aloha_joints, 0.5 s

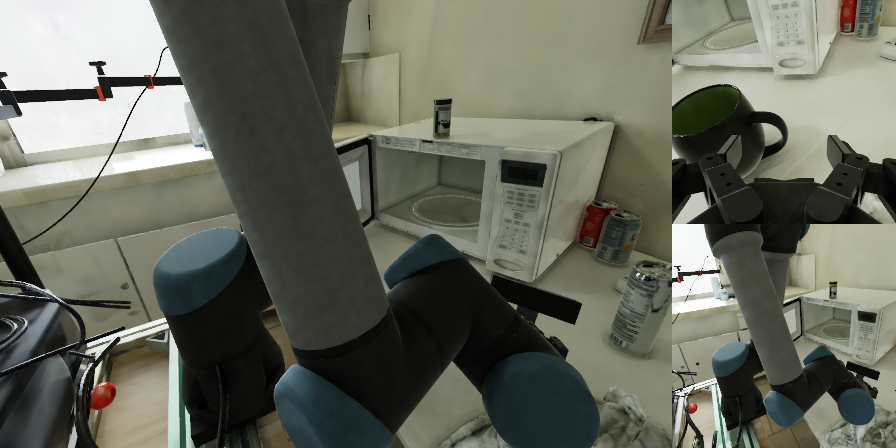R joints -250 -73 142 -123 -35 -120, 405 -132 94, 65 60 -47, 59 -78 -18, 76. Camera 28 -392 469, 35 84 -42, 90 -42 -9
[-4.362, -1.274, 2.476, -2.140, -0.614, -2.094, 0.89]

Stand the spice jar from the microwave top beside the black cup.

[-3.939, -1.395, 2.112, -1.939, -0.884, -1.562, 0.89]
